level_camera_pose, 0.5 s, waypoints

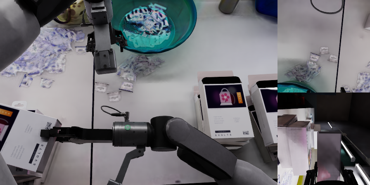R -193 548 123, -100 -7 -1, 7 -100 -1, 47. L -82 589 376, 0 100 1, -99 1 -15, 70. Camera 803, 1 92 39, 100 -1 0
R452637281400493499507400499047 L479647344500600501401501485070

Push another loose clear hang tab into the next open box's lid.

R448638282400493499507400498006 L479647344500600501401500485070
